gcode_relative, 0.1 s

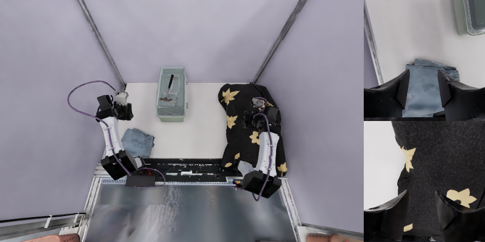R 252 -355 209, 70 6 -71, 8 -100 0, 49. L 296 385 226, 68 -13 -72, -17 -98 1, 49. Camera -177 29 982, 49 2 -87, 1 -100 -2

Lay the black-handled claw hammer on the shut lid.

T1 G91 G1 X0.0 Y0.0 Z0.0 A0.0 B0.0 C0.0 S49.8
T2 G91 G1 X0.3 Y0.3 Z0.1 A0.0 B0.0 C0.0 S50.4
